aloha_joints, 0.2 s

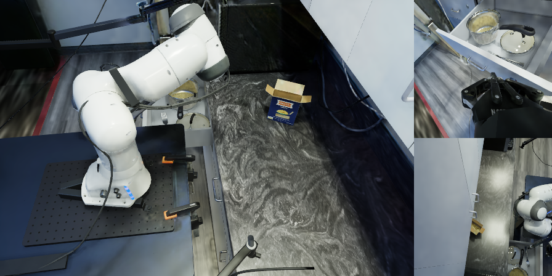R joints 23 73 55 -153 -145 94 -24, -9 415 -54, 41 51 -75, 55 -80 -24, 0. Camera 189 -567 869, 8 66 -75, 99 -13 0
[0.400, 1.270, 0.956, -2.669, -2.538, 1.636, -0.420, 0.00]

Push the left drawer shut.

[0.437, 1.313, 0.880, -2.609, -2.597, 1.656, -0.362, 0.00]
